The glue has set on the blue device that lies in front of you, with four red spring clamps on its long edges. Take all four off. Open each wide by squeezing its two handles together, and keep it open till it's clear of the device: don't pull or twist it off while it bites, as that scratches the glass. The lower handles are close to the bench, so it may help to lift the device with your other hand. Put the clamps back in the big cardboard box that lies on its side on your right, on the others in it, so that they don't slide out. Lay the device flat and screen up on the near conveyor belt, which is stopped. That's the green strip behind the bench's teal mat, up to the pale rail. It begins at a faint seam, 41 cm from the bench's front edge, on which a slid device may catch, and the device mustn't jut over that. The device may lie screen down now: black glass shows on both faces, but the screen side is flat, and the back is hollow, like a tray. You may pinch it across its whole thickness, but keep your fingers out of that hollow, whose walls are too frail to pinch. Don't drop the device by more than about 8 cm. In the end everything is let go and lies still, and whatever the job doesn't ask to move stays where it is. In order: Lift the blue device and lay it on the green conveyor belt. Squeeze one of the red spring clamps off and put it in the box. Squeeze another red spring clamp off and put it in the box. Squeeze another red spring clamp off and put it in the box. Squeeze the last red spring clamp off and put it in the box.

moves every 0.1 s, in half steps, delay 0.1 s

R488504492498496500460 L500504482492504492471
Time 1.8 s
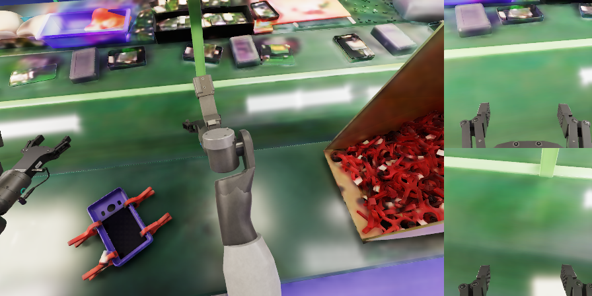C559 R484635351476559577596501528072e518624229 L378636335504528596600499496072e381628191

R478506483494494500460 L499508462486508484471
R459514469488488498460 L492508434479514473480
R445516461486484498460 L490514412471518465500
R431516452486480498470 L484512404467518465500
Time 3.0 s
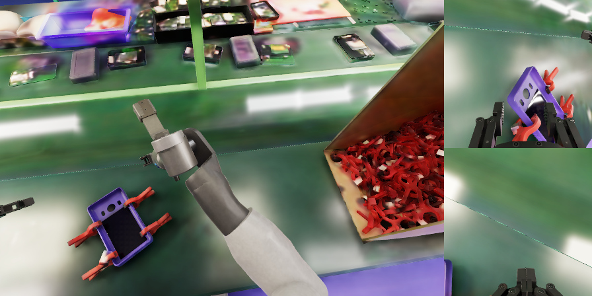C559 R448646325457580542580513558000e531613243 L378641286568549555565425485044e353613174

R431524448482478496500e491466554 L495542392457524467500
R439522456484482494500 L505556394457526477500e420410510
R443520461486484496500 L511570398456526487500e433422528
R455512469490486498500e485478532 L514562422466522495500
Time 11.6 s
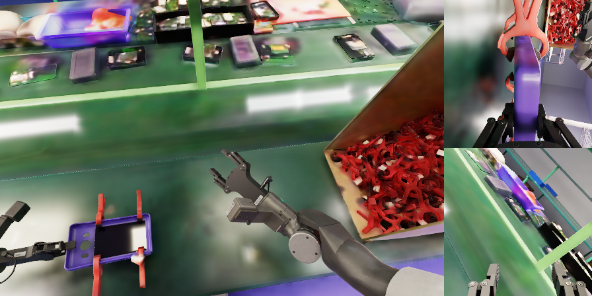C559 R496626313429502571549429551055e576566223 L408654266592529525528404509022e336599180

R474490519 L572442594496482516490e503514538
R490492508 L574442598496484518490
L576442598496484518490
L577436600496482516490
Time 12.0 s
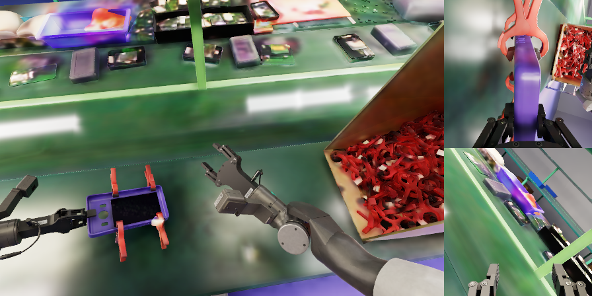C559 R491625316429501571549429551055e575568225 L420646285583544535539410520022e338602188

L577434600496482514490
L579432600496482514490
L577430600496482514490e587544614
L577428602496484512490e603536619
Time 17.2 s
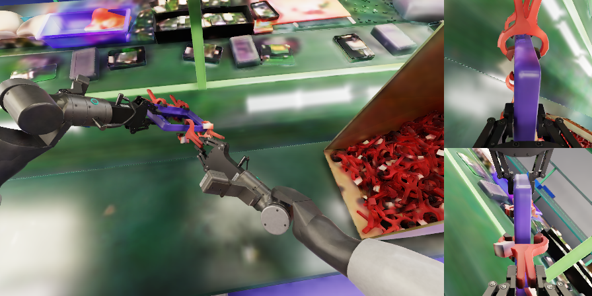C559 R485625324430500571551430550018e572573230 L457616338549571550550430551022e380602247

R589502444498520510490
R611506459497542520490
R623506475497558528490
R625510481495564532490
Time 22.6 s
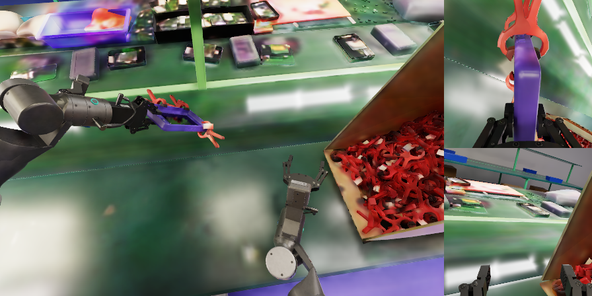C559 R554634317531493595591472468072e561599190 L457616338549571550550430551022e380602247

R393526525501432468500
R399522527503434466500
R399520527503434466500
R401520530503434466500
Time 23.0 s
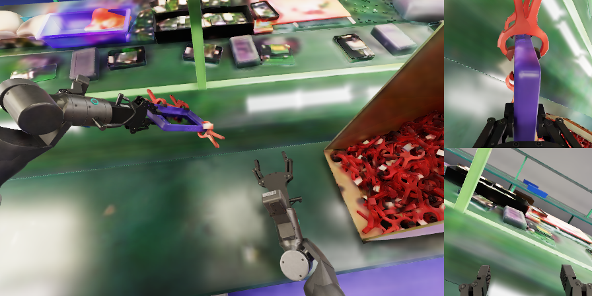C559 R531639322479490597586451513072e565596199 L457616338549571550550430551022e380602247

R403518532505434466500
R405516538505440470500
R409512546505448474500
R425502550504470486500
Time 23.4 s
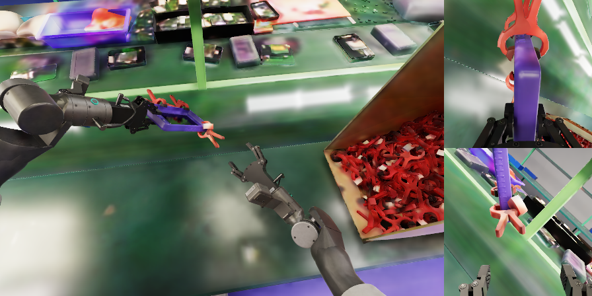C559 R509643328436498577558433546072e564598212 L457616338549571550550430551022e380602247

R443498555502488496500
R453500545
R459498541
R477500523
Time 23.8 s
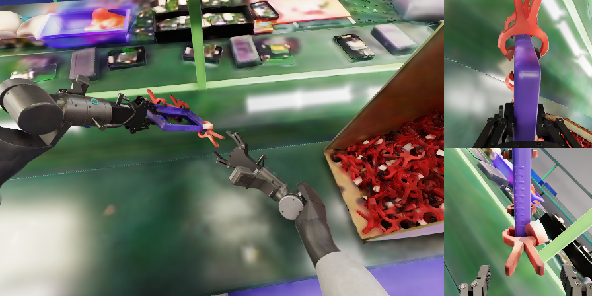C559 R498643337429500570551431551072e558604222 L457616338549571550550430551022e380602247

R492500508
R502504500
hold
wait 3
R500500500500500500460
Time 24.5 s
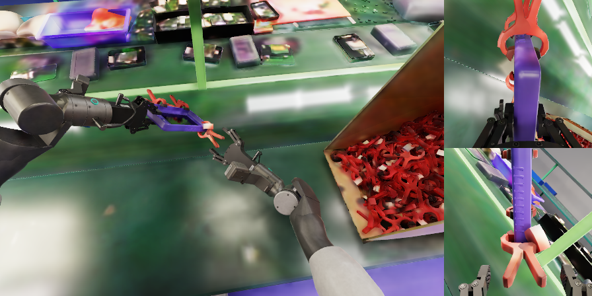C559 R496643339429500570551431551072e556605224 L457616338549571550550430551022e380602247

R500500500500500500460
R500500500500500500460
R500500500500500500460
R500498500500500500468
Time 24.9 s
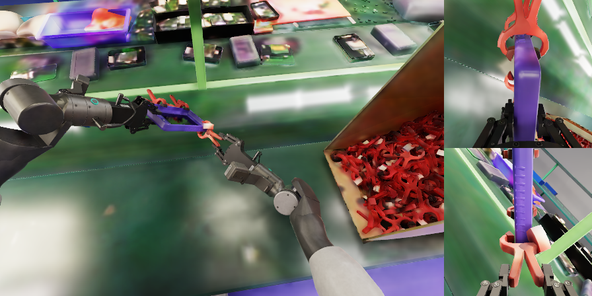C559 R496643339429500570551431551025e556605224 L457616338549571550550430551022e380602247

R500498500500500500483
R500500500500500500483
R500500500500500500483
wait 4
R518500482
R535500465
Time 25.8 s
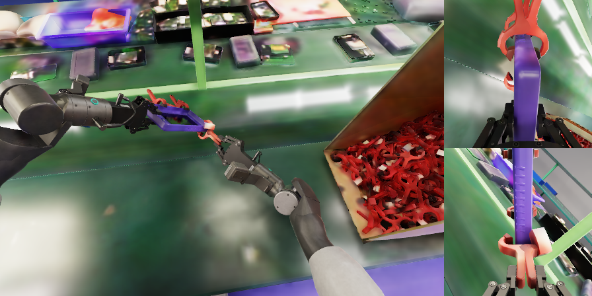C559 R496643339429500570551431551018e557604223 L457616338549571550550430551022e380602247

R567496448500512504490
R586490438500524510490 Le484490504
R600484440497542520490 L500500500506508504490e478486505
R603478453497558528490 L498498504514516512490
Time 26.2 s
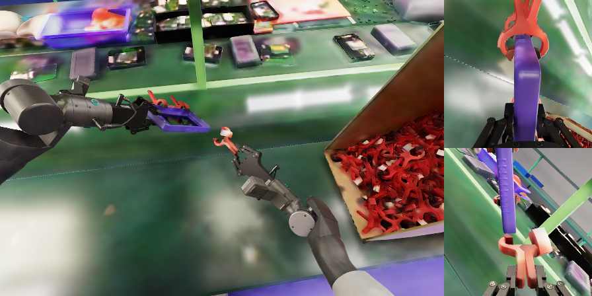C559 R511641329439496579561434543018e563599213 L457617338549571550550430551022e379601247

R601474455499564532490 L500500500523532523490
R601474455499564532490 L502498500529542529490
R603472457497566532490 L498500500535552537490
R603470459497566532490 L498498502541558541490
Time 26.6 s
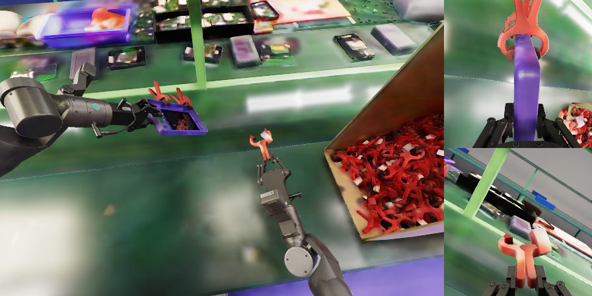C559 R534636321484487598586450508018e566594198 L457617338549571550572434523022e374597249

R605468459501566532490e474516437 L496500502543558543490
R609470459501566532490e463526441 L496502500541558543490
R623468459503568532490 L496502498539558543490
R629464463505568530490 L496500500541558543490
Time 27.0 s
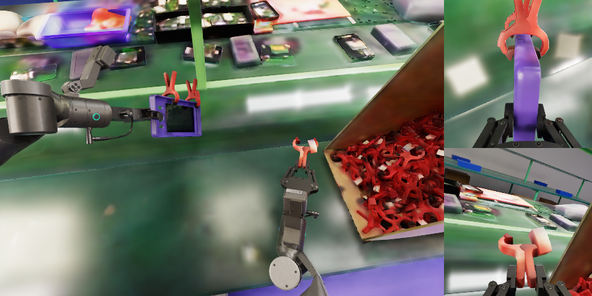C559 R557630313534490593589471464018e561597187 L457616338550570551587461470022e368589251

R637466465505564526490 L496500502541558543490
R641466470507562522490 L496502498539558543490
R645468474510556516490e450556511 L496500498541560543490
R645472480510550512490e445560525 L494500500541560545490
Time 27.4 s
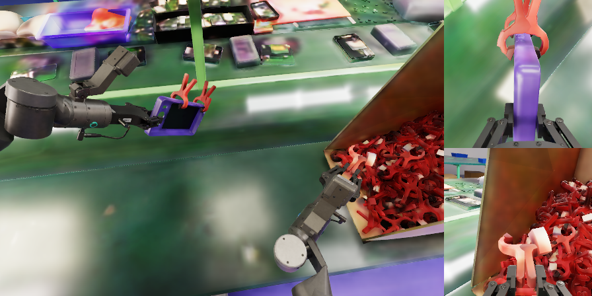C559 R585625306573497569568487428018e555604186 L457617338550570551570502429022e363577254

R649480478510548510490 L496498500541558545490
R649478482512544506490 L496498502543558543490
R644482484510542504490 L494498502543560543490
R644484484508542504490e480528584 L492500500541558545490
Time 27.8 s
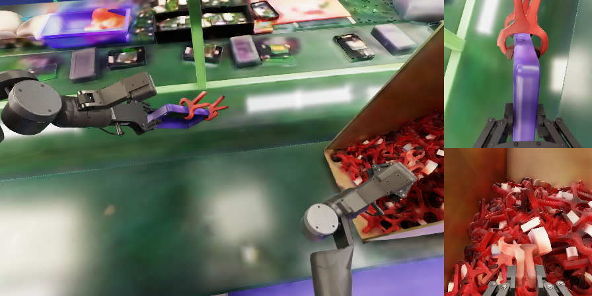C559 R613621302591499542542496409018e549612194 L458616338550570551527543414022e361562256

R598516488506528504490e468532567 L494500502541558545490
R552554489506518504490 L498500500541560543490e508458502
R516574494500508502490 L496500500535552539490e506470500
R500572500 L492502502531544533490
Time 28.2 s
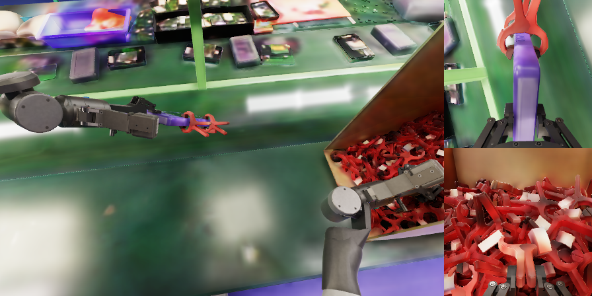C559 R631625300597499525525500403018e545617206 L458616338550570551475568431022e362551257

R494564500 L496500502521532523490
R492564498e472516513 L494500504514520516490
R496540498e478512509 L494498504508508508490
R498520496 L494500504
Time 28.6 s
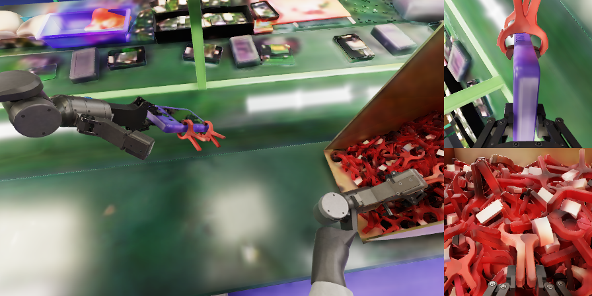C559 R630636301597499525525500403019e541619209 L457616338550570551451571449022e363547257

R502504496 L496500502
R502504496 L496500502
R502504498 L496500502
R502504498 L496500502
R502502496 L496500502
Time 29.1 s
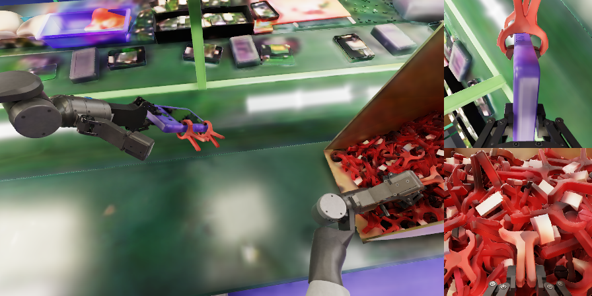C559 R629637301597499525525500403018e540619209 L457617338549570551451571450022e363547257

hold
hold
hold
hold
R500500498500500500540
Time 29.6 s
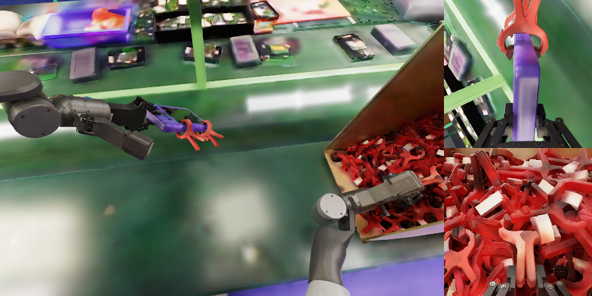C559 R629637301597499525525500403018e540619209 L457617338549570551451571449022e363547257

R500500500500500500540
R498500502500500500540
R498498504500498500526
R498498504500498500512
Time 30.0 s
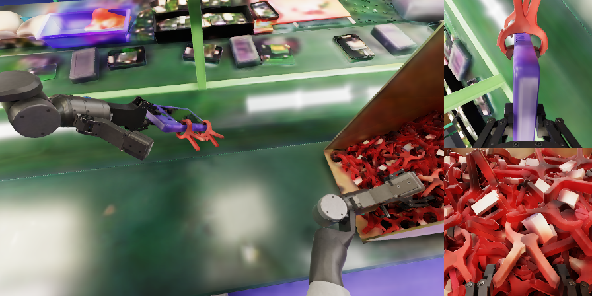C559 R630638300597500525525500403065e540619209 L457617338549570551451571449022e363547257

R498498504
hold
hold
hold
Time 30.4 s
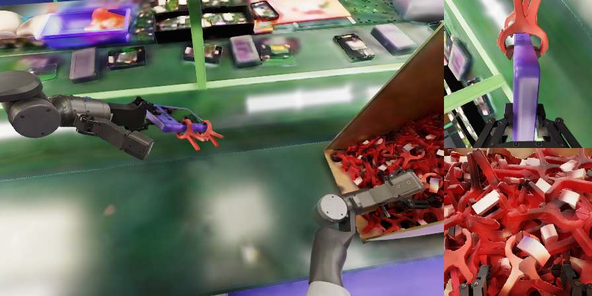C559 R630638300597500525525500403072e540619209 L457617338549570551451571449022e363547257

R482486498
R464472491
R424466492498490500500
R394464495496480498500
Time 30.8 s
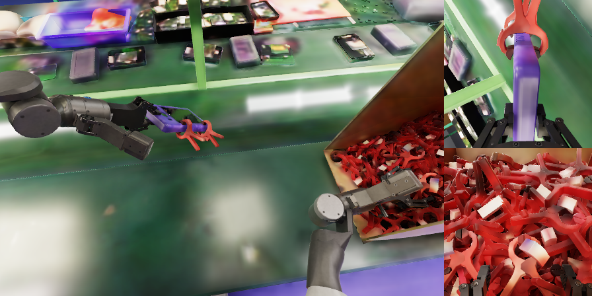C559 R624634299596500526526499404072e539620205 L457617338549570551451571449022e363547257

R364482511492464498500e464506413
R349500522488450498500e468496409
R343510522488444498500
R345504522488442492500
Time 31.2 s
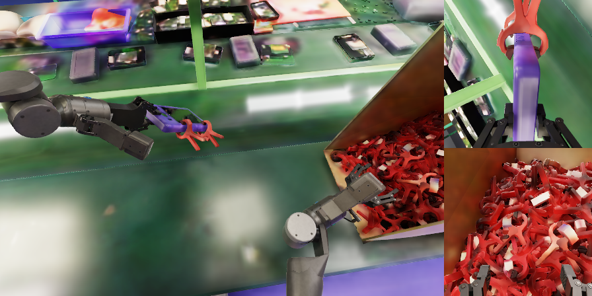C559 R597631303585501552552493415072e535619189 L457617338549570551451571449022e363547257

R345502522490438486500
R349498520493436480500
R356498516495434474500
R362496517497434472500
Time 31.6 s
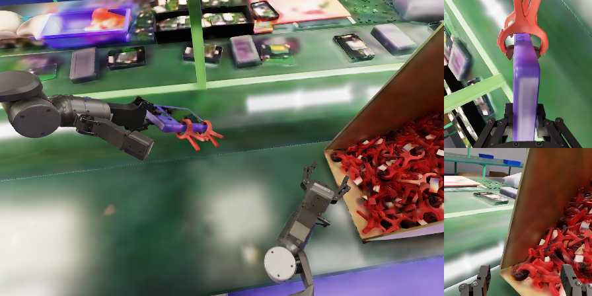C559 R566630308554496584582480446072e541610176 L457617338549570551451571449022e363547257

R370496513497436470500e546456489
R374492513499436470500e546462503
R382492511501436470500
R384492511503436468500
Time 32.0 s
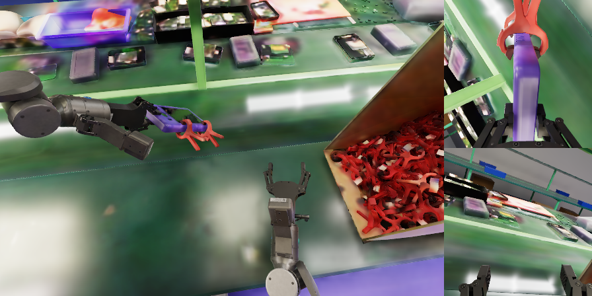C559 R538628311508490599591461488072e551601175 L457617338549570551451571449022e363547257

R384494511503436468500
R384494511503436468500
R386490513505436468500
R386490513505438468500
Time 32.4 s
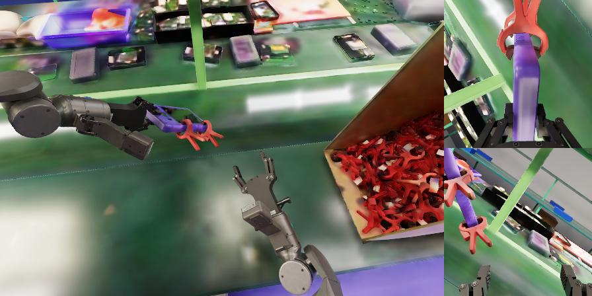C559 R513627313460492591576442528072e562595186 L457617338549570551451571449022e363547257

R393490523505448474500
R401490532505458480500
R425492540502476488500
R445492547502490494500
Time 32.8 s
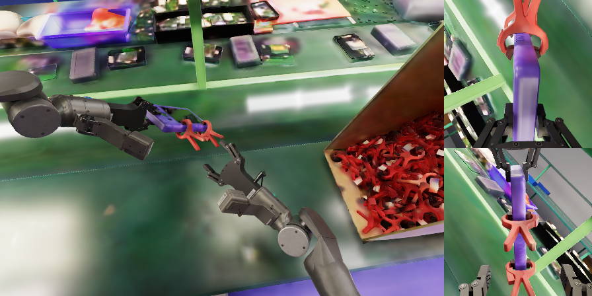C559 R492625318431499572552430549072e566595201 L457617338549570551451571449022e363547257

R457496543
R463496539
R479498521
R494500508
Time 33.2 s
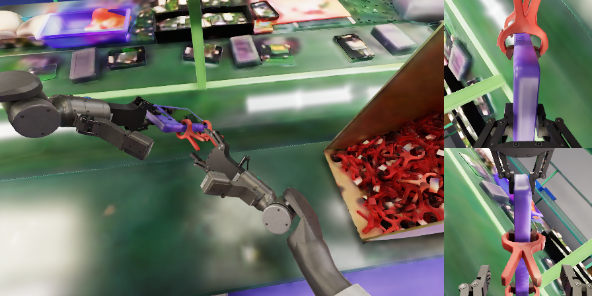C559 R484625325429500570549429550072e562601208 L457617338549570551451571449022e363547257

hold
hold
hold
hold
R500508504500500500460
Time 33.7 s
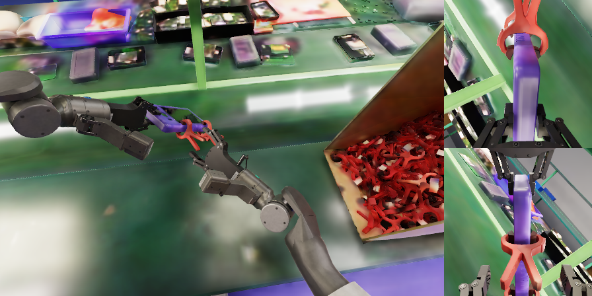C559 R484625326429500570549429550072e561602209 L457617338549570551451571449022e363547257

R500516506500500500460
R500512504500500500460
R500504502500502500460
R500498500500500502468
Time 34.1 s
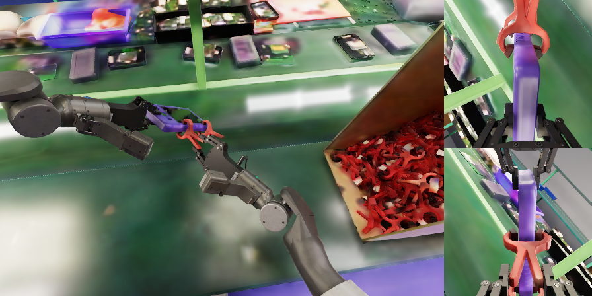C559 R484627327429500570549429550025e560603210 L457616338549570551451571450022e363547257

R500498500500500502482
R500500500500500500482
R500500500500500500482
hold
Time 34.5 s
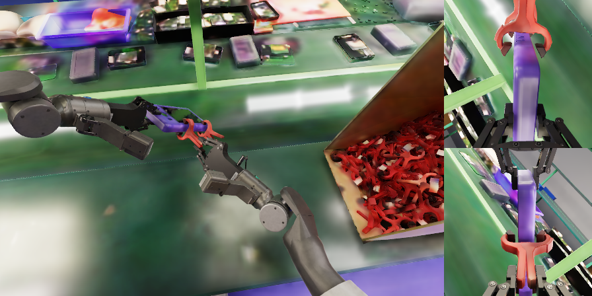C559 R483627327429500570549429550018e561603209 L457616338549570551451571449022e363547257

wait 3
R516500482
R535500467
R569504454500512504490
R591504446500522510490
R611512459497542520490
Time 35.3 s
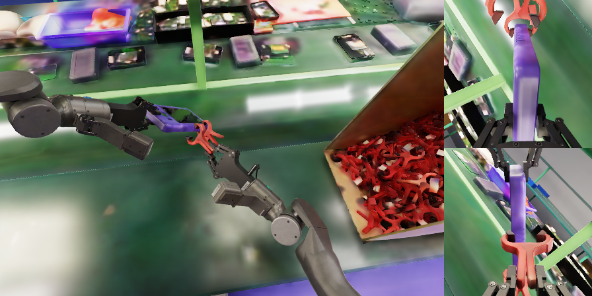C559 R493627320433497574555430546018e563599202 L457617338549570551451571449022e363547257

R623514479497558528490
R626516485497566532490
R626514487497566532490
R626512487497566534490
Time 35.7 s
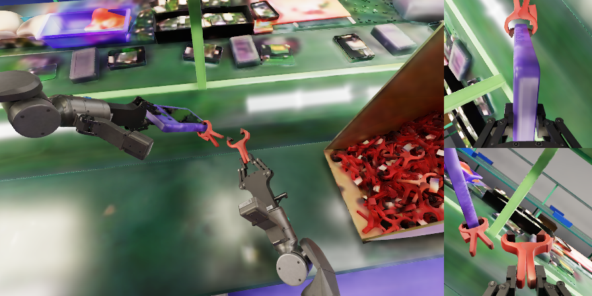C559 R518629316470488595581444519018e560599187 L457617338549570551451571449022e363547257

R626510487499566534490
R626510489499566532490
R626508489499566532490
R630502493503568532490e424558500
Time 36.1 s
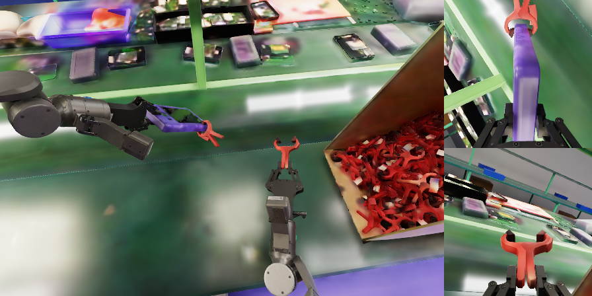C559 R545632313520489597591465477018e548606178 L457617338549570551451571449022e363547257

R634502497505568530490e421562522
R642500504505568528490
R648500508507566526490
R648496516511562520490
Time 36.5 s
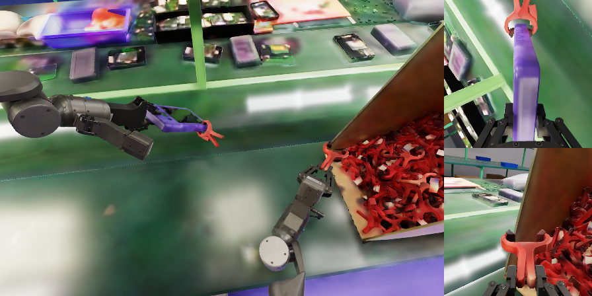C559 R573633313565496576574484435018e535617185 L457617338549570551451571449022e363547257

R645496522512558514490
R641496528512554510490
R637496529512550508490
R593524522508534506490
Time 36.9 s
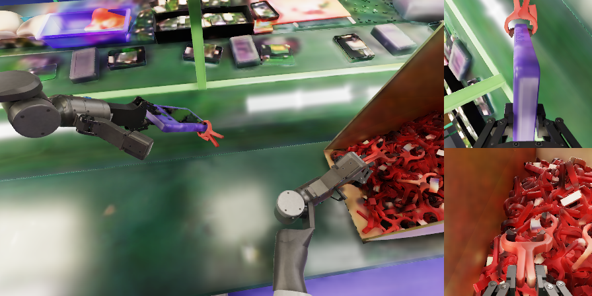C559 R602633317590499544544497410018e529624207 L457617338549570551451571449022e363547257

R552552513504520504490e484494578
R514574502498508502490
R498572500
R494570500
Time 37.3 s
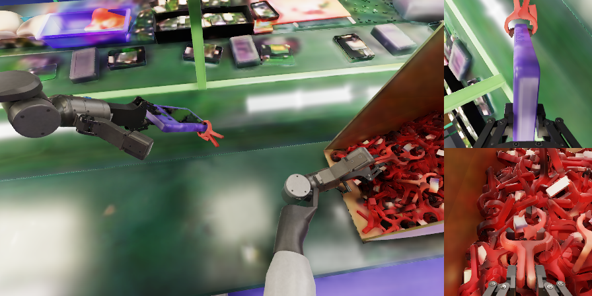C559 R611642319595499532532501405019e527623222 L457617338549570551451571449022e363547257

R492564500
R496538500
R498518500
hold
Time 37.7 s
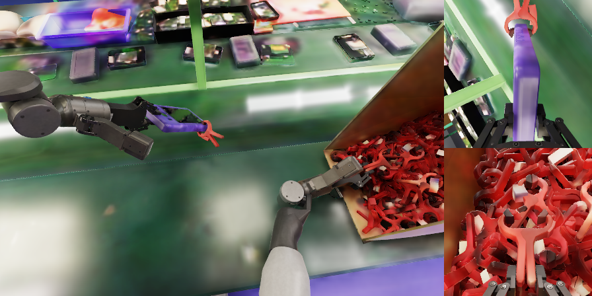C559 R611651319595500532532500405018e526623225 L457617338549570551451571449022e363547257

hold
hold
hold
R500500500500500500540
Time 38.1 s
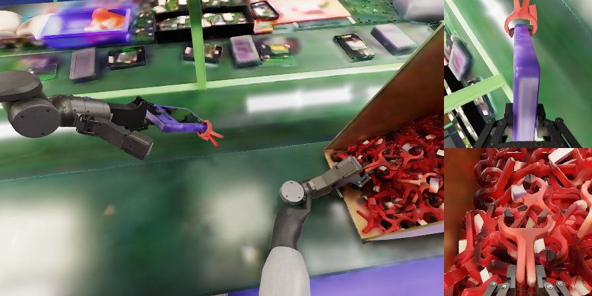C559 R611652319595500532532500405018e526623225 L457617338549570551451571449022e363547257

R500500500500500500540
R500500500500500500540
R500500500500500500526
R500500500500500500513
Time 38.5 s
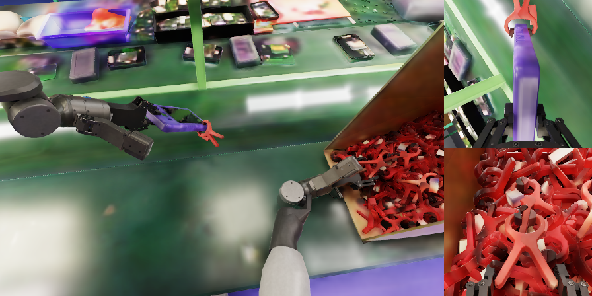C559 R610652319595500532532500405063e526623225 L457617338549570551451571449022e363547257

R500500500500500500506
hold
hold
hold
